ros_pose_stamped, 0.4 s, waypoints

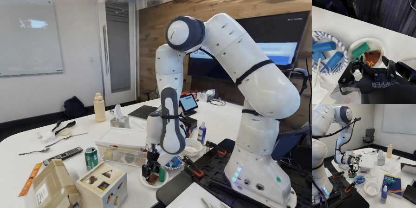R 349 160 27, -1 4 -100, -15 99 4, 73. Camera -93 579 633, 68 -65 -33, -68 -73 4
pose: {position: {x: 0.3493, y: 0.1599, z: 0.0266}, orientation: {x: 0.076, y: -0.997, z: -0.020, w: 0.005}}
gripper: {position: 0.0726}

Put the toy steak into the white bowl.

pose: {position: {x: 0.3491, y: 0.1615, z: 0.0174}, orientation: {x: 0.059, y: -0.998, z: -0.019, w: 0.005}}
gripper: {position: 0.0716}
